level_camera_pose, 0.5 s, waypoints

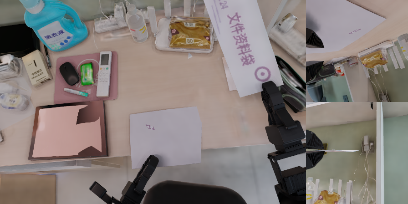R 211 612 218, -26 -21 94, -5 98 20, 2. L -111 822 55, 51 14 85, 37 -93 -6, 24. Camera 882, -13 95 30, 99 13 0
R553653305474479594495598520002 L472705264551514585537407494024

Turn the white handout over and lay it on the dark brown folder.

R553653305474479594495598520000 L468711254543504590512401499024
